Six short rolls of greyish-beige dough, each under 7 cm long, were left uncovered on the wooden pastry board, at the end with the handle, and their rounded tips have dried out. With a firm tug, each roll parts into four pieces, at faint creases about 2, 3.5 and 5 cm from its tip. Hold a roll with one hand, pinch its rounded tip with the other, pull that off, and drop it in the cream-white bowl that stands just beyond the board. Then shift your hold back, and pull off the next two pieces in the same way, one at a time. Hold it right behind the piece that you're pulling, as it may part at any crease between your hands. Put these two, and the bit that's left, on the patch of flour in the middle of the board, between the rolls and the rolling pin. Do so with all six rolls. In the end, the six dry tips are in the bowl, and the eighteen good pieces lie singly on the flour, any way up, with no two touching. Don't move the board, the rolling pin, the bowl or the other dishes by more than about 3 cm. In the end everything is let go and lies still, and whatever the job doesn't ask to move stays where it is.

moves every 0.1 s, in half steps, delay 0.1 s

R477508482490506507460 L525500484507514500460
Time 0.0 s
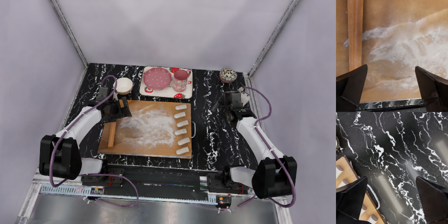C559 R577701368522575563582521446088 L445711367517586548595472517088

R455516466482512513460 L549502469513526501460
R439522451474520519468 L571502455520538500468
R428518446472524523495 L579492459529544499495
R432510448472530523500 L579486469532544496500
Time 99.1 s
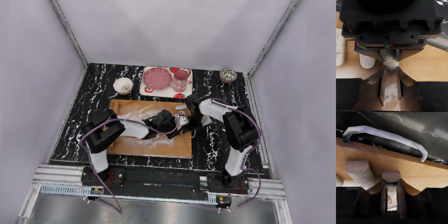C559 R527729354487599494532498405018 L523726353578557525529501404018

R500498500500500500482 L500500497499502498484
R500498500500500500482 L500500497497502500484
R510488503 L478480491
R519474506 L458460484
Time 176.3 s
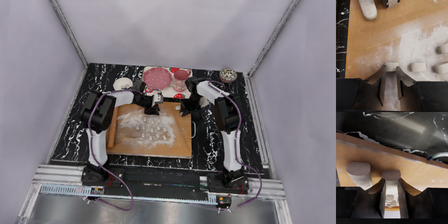C559 R527729381487599493535498406031 L494726382582556495494499400028

R498498504
R498498507
R498498507 L501498504
R498496507 L501498504
R511490512 L505468504501494502500
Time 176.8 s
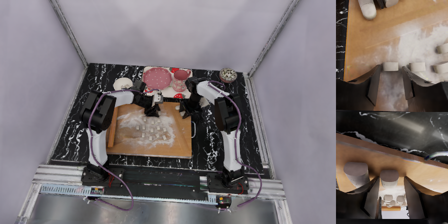C559 R527729381487599492535497407044 L494726382582557494494499400040

R522482516 L507438502501488502500
R533478518501498502500 L510414503503484500500
R530484510 L536410498506476498505
R528492507 L567420490508472497505
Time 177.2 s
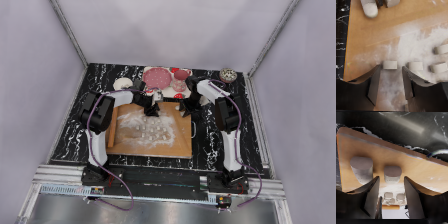C559 R528727382487599493538499408044 L494723382582558497499496400040

R521498502 L587446483506470498500
R514498502 L593472481503466500500
R512498503 L588482492504460499500
R512498503 L587478500508456497500
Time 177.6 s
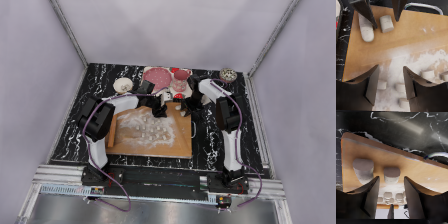C559 R529726382487599493539498408044 L508717376580560505509496400044

R511498504 L589478519508456494500
R510498503 L589476536510456493500
R504498502 L584480550510458493500
L568484552510464493500
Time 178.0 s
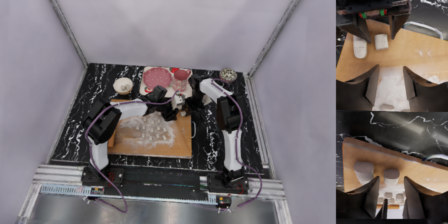C559 R531726383487599493537498407044 L519718374578561516522497403044

L548496544510474493500
L530502535510482490500
L524502532510486490500
R500504500 L523502528512490489500
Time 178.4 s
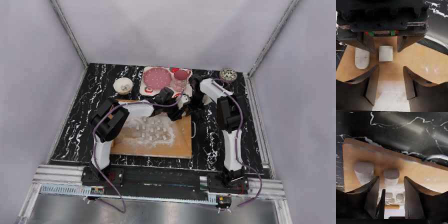C559 R531726383487599493537498407044 L524722378575562523532497405044

R500508500 L520500520510492490500
R498512501 L517498517511494492500
R498514501 L514502512510496493500
R498518501 L513506511508496494500
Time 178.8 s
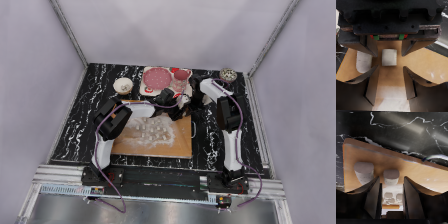C559 R531726383487599493537498407044 L525724380575561526533498406044

R498520501 L510510507508496494500
R500522500 L509512506508496494500
R499522498 L509506506508496494500
R499522496 L510498507508496494500
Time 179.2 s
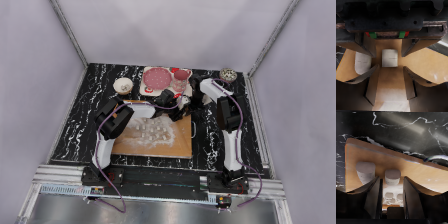C559 R531726384487599494537499407044 L526726380575560526534498406044

R501522494 L510492507508496494500
R501522494 L509492506506496495500
R501522494 L508494504506496495500
R501520494 L508494504506496495500
